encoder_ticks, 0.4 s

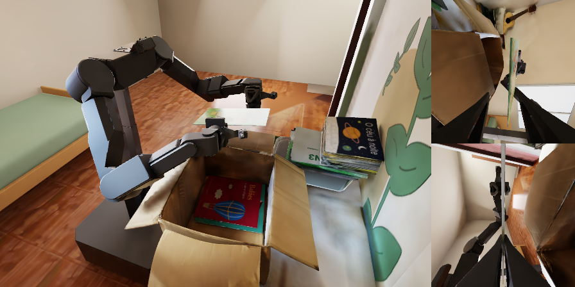R joints -38 28 23 -97 -120 -27 73, 435 -70 328, -8 99 -15, 14 -14 -98, 3. L joints 38 -35 -22 85 122 15 -74, 484 165 303, 8 -99 -15, -12 -16 98, 51. Camera 682 -800 768, -29 77 -56, 94 35 0
1615,2363,2314,940,681,1743,2873,3,2475,1651,1800,3015,3438,2219,1208,51

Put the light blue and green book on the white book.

1620,2361,2303,932,683,1745,2871,0,2425,1712,1889,2965,3483,2156,1171,60
